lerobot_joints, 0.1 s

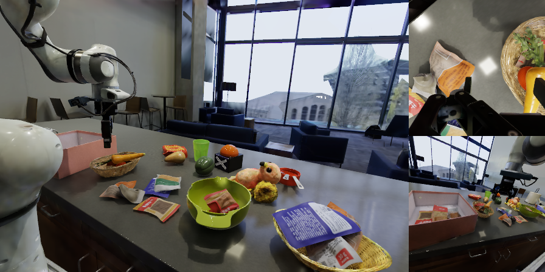R joints 14 -17 11 -144 5 126 64, 386 179 160, -3 0 -100, 69 72 -3, 76. Camera -127 -444 382, 89 39 -23, 41 -91 4
{"j1.pos": 13.6, "j2.pos": -17.2, "j3.pos": 10.7, "j4.pos": -143.6, "j5.pos": 4.9, "j6.pos": 125.6, "j7.pos": 64.0, "grip.pos": 87}

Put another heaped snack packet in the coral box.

{"j1.pos": 10.7, "j2.pos": -23.3, "j3.pos": 9.2, "j4.pos": -149.9, "j5.pos": 4.3, "j6.pos": 127.5, "j7.pos": 67.3, "grip.pos": 86}
